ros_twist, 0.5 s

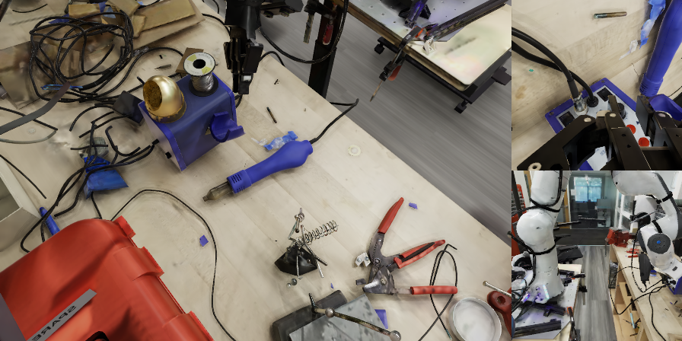R 603 32 85, 50 48 -72, 11 80 60, 24. Camera 901 413 653, -30 -34 -89, -74 67 -1

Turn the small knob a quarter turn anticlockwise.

twist: {linear: {x: 0.001, y: 0.001, z: 0.001}, angular: {x: -0.01, y: 0.00, z: 0.00}}
gripper: {position: 0.023}
